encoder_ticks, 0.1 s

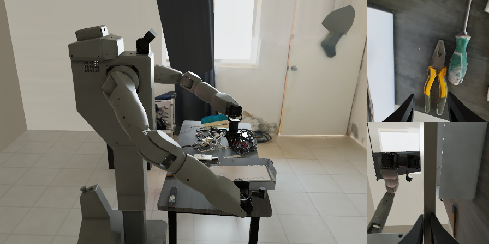R joints -55 -63 93 64 -105 -51 76, 560 -356 164, 14 99 -4, 0 -4 -100, 9. L joints 70 39 -90 -89 -19 -30 70, 582 83 149, -5 -13 -99, -14 98 -12, 37. Torso joints -275. Base. Camera 294 -1654 931, 0 94 -34, 100 0 0
1421,1333,3104,2778,852,1470,2910,9,2843,2489,1025,1031,1833,1705,2849,37,-275,0,0,2048

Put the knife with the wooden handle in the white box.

1421,1333,3104,2778,852,1470,2910,0,2827,2520,1026,1006,1799,1715,2845,40,-275,0,0,2048
